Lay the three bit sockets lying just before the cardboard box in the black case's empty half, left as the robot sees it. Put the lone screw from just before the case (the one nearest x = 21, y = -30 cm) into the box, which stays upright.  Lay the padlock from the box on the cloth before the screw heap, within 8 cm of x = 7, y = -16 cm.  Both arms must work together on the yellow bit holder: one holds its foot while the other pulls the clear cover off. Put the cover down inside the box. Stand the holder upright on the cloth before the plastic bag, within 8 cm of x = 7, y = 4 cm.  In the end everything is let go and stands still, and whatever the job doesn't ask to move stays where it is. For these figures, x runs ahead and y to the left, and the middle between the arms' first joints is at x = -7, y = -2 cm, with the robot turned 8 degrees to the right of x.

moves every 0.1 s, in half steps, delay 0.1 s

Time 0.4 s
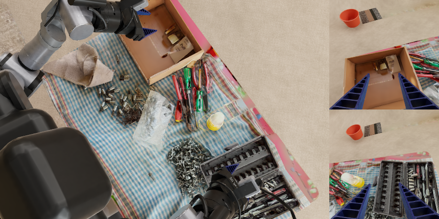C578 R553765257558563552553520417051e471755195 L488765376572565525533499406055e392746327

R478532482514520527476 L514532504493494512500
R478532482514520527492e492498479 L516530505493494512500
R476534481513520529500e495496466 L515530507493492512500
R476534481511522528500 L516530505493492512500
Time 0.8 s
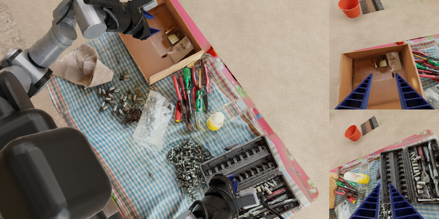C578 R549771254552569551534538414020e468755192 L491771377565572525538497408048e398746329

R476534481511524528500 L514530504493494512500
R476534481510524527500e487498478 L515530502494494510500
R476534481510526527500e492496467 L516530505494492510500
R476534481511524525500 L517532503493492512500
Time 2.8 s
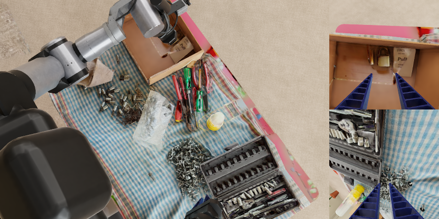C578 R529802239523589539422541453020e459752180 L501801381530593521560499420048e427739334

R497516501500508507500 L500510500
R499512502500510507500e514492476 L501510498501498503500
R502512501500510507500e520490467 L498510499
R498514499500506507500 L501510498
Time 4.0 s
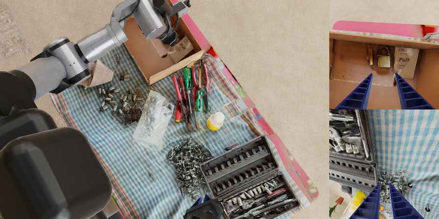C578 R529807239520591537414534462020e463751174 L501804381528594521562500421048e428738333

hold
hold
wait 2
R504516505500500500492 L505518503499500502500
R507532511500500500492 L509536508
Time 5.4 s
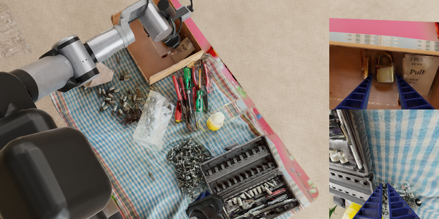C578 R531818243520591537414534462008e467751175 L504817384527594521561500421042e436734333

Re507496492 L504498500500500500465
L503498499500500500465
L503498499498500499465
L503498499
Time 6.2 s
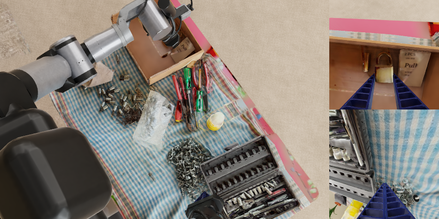C578 R531815242519591537414534462003e467750173 L503811382526594520561500421036e433736333

R491456480 L489416487
R494462483 L498424492
R498478492 L502454497
R499488495 L498474496
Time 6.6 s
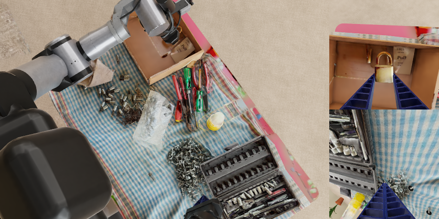C578 R529809239519591537414534462003e466749170 L502798379527594520561500420036e430737334

R499490497 L498478499
R499492497 L498484499
R499492497 L499486502
R500492496 L500486500
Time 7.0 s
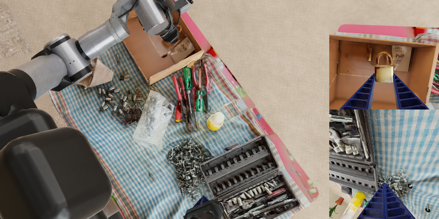C578 R529807239520591537414534462003e466748169 L501794379527594520561500420036e430737335

R499494497 L500484500
R499494497 L500484500
R499494497 L502486501
R501496498 L502492501
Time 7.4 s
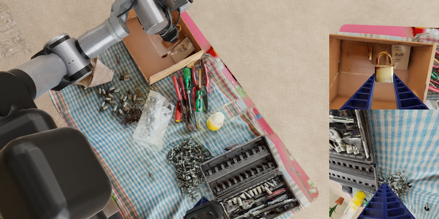C578 R529806238520591537414534462003e466748169 L501792378526594520561500421036e429736335

L501496503
L501496503
L501496503
hold
hold
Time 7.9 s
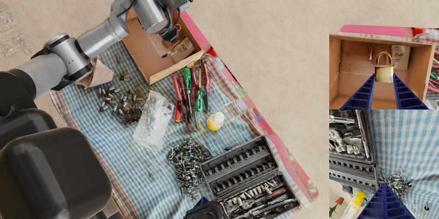C578 R529806238520591537414534462003e466748169 L501791378527594520561500421036e429737335

hold
L499500471500510500490
L495504443500520500490
L490510427500526500490
L488508427500524500490
L489508428500524500490
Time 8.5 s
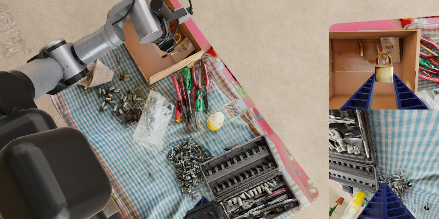C578 R529806238520591537414534462003e466748169 L500791368530594516550500413036e425740332

L489508428500524500490e466514494
L488508427500524500490e466510498
L488508430502524501490
L489508428502526501490
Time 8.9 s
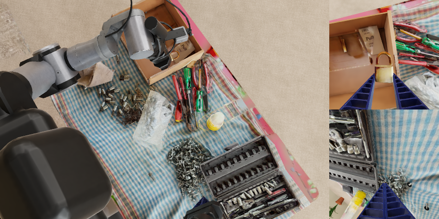C578 R529806238520591537414534462003e466748169 L498792354532594511534500406036e419744330

L489508428500526500490
L488510427499524502490e476504502
L488508427499524502490e477500507
L488508430500524500490
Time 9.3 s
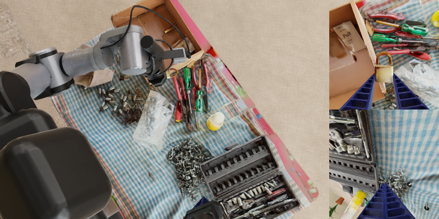C578 R529806238520591537414534462003e466748169 L496794340533594506518500402036e414745329

L488508427500524500490
L489508426500524500490
L490508427500524500490e490496508
L489508428499524502490e492492514
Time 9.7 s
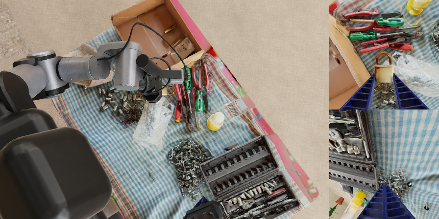C578 R529806238520591537414534462003e466748169 L494795326534594500501500400036e412746328

L488506430500526500490
L489504428500526500490
L488508427500524500490
L489508428500524500490e507496504
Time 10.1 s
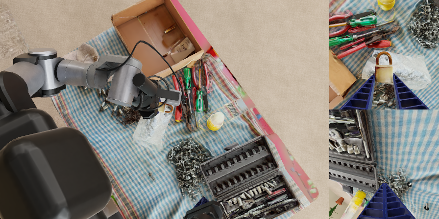C578 R529806238520591537414534462003e466748169 L492796312534594494483500401036e411746329

L488508427500524500490e509494508
L488504430500524500490
L489504428500524500490
L492506428500524500490
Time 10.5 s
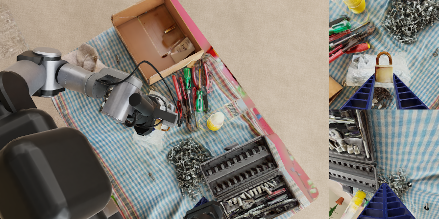C578 R529806238520591537414534462003e466748169 L490797298532594489467500406036e412746329

L490506427500524500490e524498498
L489506428500524500490e527494502
L488504430500526500490
L489506428500526500490
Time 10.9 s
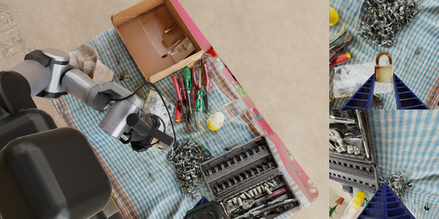C578 R529806238520591537414534462003e466748169 L488798283530594483451500413036e417746327

L489506428500524500490
L488508430500524500490
L488510430500524500490e536496487
L490518431502522501490e538496488
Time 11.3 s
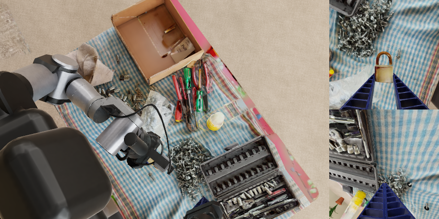C578 R529806238520591537414534462003e466748169 L486799269527594478437500422036e421747323

L491522434502520501490
L490532438500512500490
L493538442
L490544447
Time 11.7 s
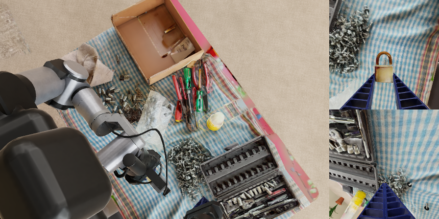C578 R529806238520591537414534462003e466748169 L485803256525594476429501430036e427748319

L490540454e514504476
L492534467e517498487
L497526475
L498524480
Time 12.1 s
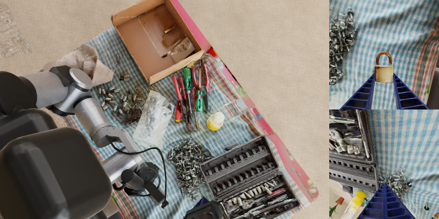C578 R529806238520591537414534462003e466748169 L483810248524594475429500430036e428749314

L497522482
L495520485
L496514488
L497512493e514494504
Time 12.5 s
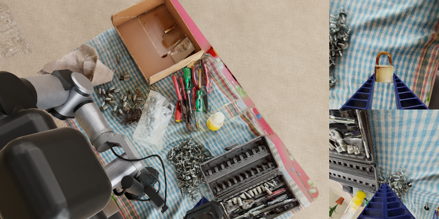C578 R529806238520591537414534462003e466748169 L483814245524594476429500430036e429749312

L498514496e515492507
L499516502
L497514501
L498512499
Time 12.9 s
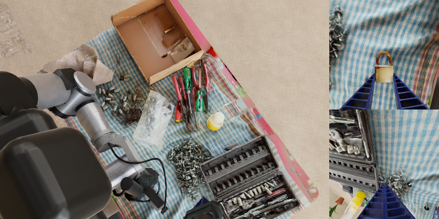C578 R529806238520591537414534462003e466748169 L483816244524594475429500430036e430748312

L498510499502500501514
L498506499501500503514e511494504
L498504499500500500513e510494506
hold
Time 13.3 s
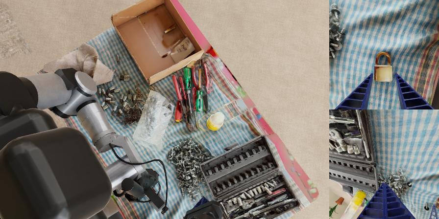C578 R529806238520591537414534462003e466748169 L483817244524594475429499430048e431748312

L497504501
hold
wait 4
L498474499492498493500
L498448499485496486500
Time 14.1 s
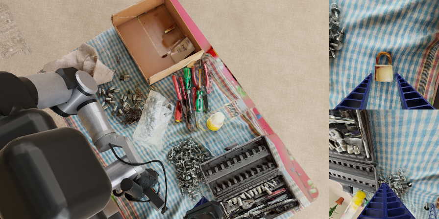C578 R529806238520591537414534462003e467748169 L483817244525594475429500430049e431748314

R487502494499488509498 L505438499481496481500
R473504491499478518498 L514440497480496479500
R472504485497474521498 L527454493480496479468
R471504487497474521498 L539468486480496479468
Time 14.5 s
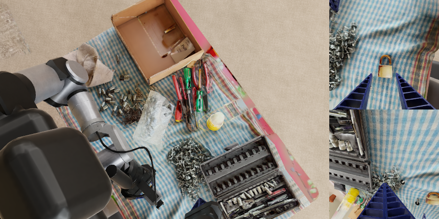C578 R525806237508592538416527453003e471747167 L485806243537586465431500428044e424747320

R473504486497474521498 L548484487484494481480
R473506486497474521498 L548494489486496485500
R485504491497486512498 L530500497492498493500
R485504493497488512498 L527500498492498493500
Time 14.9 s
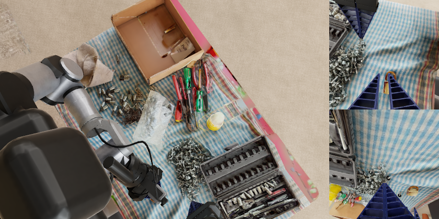C578 R519807234488592536423514438003e480744167 L493803240548576456433500426018e421748322

R479502492498484515498e538484495 L532498494490498489500
R484502492497484512498e540480491 L533500496492496490500
R490504494498490508498 L519500500496496495500
R489504498499492506498 L517498499496498495500
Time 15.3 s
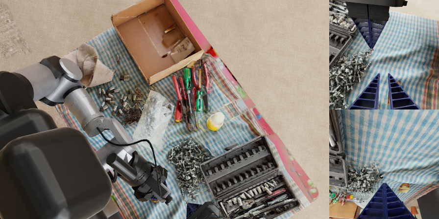C578 R516807233477591533428507431003e486742166 L499803239553570453434500425018e420748321

R489502496499492506498 L518498497496498495500
R489502496499492506498e526484492 L517500499498498496500
R491502495499492506498e527480490 L514498497496500495500
R493502496499492506498 L514498499
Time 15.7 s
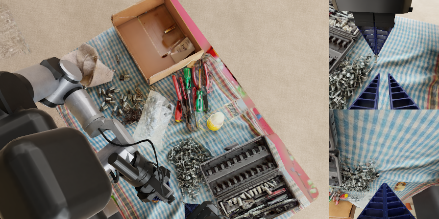C578 R514807232471590532431504427003e489740166 L502802238556567451435500424018e420749321

R492502498499492506498 L513500501498498496500
R493502496499494506498 L515498498
R495502497500496504498e517486494 L510500499497498498500
Re514486492 L506498501
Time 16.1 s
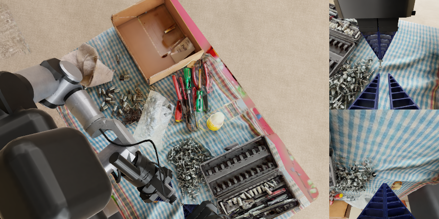C578 R513807232466589530435501424003e492739166 L504802237558565450435500424018e420749320

L502500504
hold
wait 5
L507508497
L513514494
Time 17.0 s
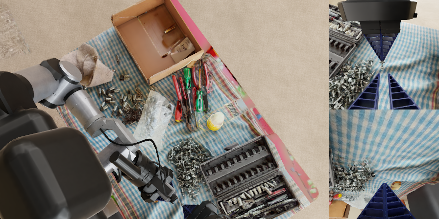C578 R512808232466589529435500424003e494738165 L504802238558564450435499424018e421749320

L515514490
L515516490
Re510488492 L513516489
Re511486490 L513516489
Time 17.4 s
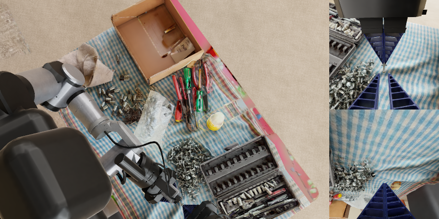C578 R512807232466589530435500424003e494737165 L507806237558564451436499423018e422749318

L507510492500502500481
L502504497501502498481
L501500498501500498493
L501500498501500498493
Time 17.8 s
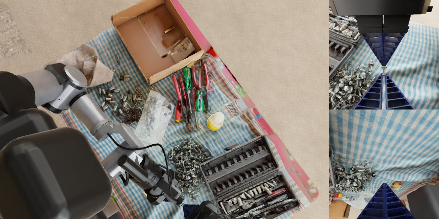C578 R513808232466589530435500424003e495736164 L509807236558564450436499424007e424749316

L501500498500500500493
R497500501500500500514
R499498502500500500513
R500498500500500500510
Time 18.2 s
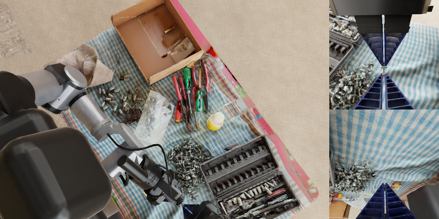C578 R512808232466589529435500424009e495736164 L509807236558564450436499423007e424749316

hold
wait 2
R509482493 L494482506
R518462485 L488468512
R523456481 L489460514
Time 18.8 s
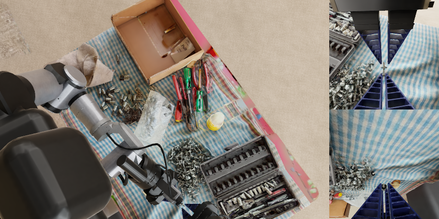C578 R513805231465589529435500424015e496735163 L508806236558565451436500424007e423749317

R522456483 L487460513
R512474491 L493476508
R505492499e509486493 L497490501
Re508490495
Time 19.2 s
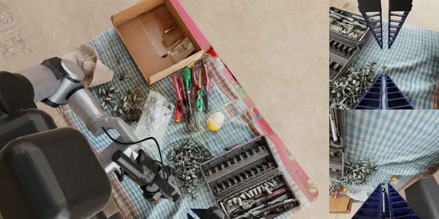C578 R516798228466589529435500424015e498732161 L506800238558564451435500424007e422748321

hold
hold
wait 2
L497494528501496503493
L495490555503490507493
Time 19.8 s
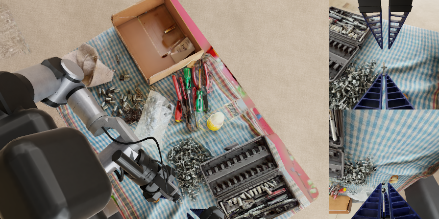C578 R516798228466589529435500424015e498731160 L506800239558565451436499423007e422748322

L495486570503488507493
L496482565501490505493
Re509486493 L494486569503488507493
Re510484492 L495484567503488507493
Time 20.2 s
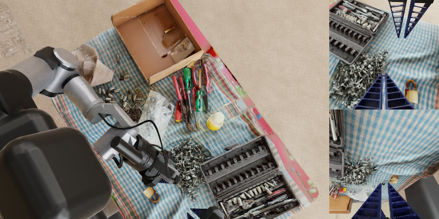C578 R516798228466589530435500424015e498730160 L505797253559569457442498418007e418745329

R502500501502490489540 L493484566500488507493
R501500505505484480540 L494484569501488505493
R502498508507480474540 L495484570503488507493
R500500507507480474524 L495486567503490507493
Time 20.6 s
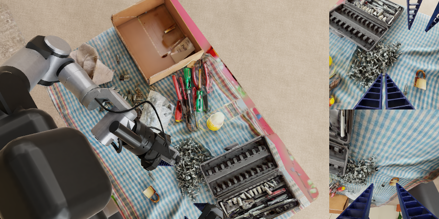C578 R517798229472592529441508419053e498729158 L503795267558572463450496414007e415740336

R499498509507480474512 L497486568503490507493e478482524
R498500508506480475500 L494486569503488507493e478484522
R497500510506480475500 L492488568501486505493
R495500509506480475500 L492490568500488507493
